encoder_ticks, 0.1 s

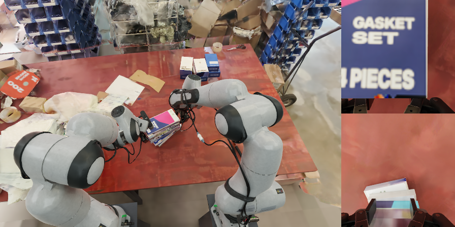R joints 1 23 16 -120 14 139 70, 541 -105 74, -10 23 -97, -91 -41 0, 60. L joints -32 4 9 -150 -33 161 72, 434 119 77, 10 -23 -97, -91 -42 1, 58. Camera -97 -13 1090, 56 -4 -83, -10 -100 -2
2056,2308,2227,687,2206,3628,2841,60,1683,2096,2154,342,1674,3885,2867,58

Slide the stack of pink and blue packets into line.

2054,2340,2226,700,2207,3641,2833,59,1692,2143,2131,356,1571,3919,2965,58
